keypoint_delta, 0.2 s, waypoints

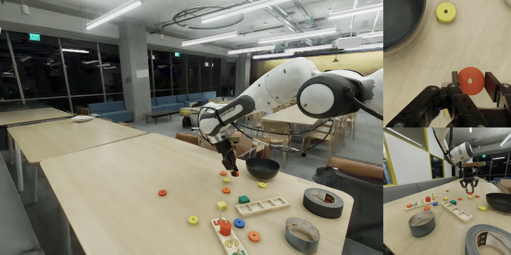R 199 428 804, 42 90 -15, -38 2 -93, 36. Camera 500, 0 25 97, 100 2 0

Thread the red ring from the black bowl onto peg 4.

R492490463483501453506499519
